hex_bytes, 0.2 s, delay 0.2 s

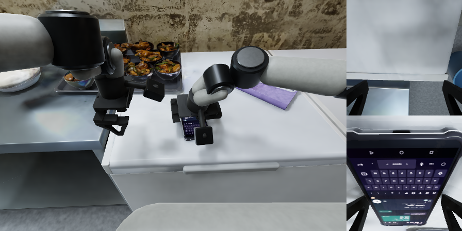R 55 388 365, -5 94 34, -99 -1 -12, 88. L -133 316 299, -2 100 5, 3 5 -100, 89. Base. Camera 401, -1 72 70, 100 1 0

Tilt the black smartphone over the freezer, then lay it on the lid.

83F81E7B87E982E7F6000800800800800800800030800800800
